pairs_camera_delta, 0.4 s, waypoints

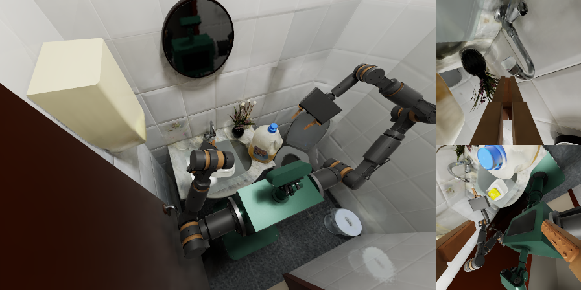R 394 -110 762, -53 60 59, 77 64 4, 72. L -30 -21 1051, 18 -64 74, -79 -55 -28, 0. Camera 1071, 0 -51 -86

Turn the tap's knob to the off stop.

R: position x=+0 y=+0 z=+0 rotation rx=+0.0 ry=+0.0 rz=-0.1 | L: position x=-78 y=-4 z=+54 rotation rx=-1.3 ry=+2.9 rz=+10.7
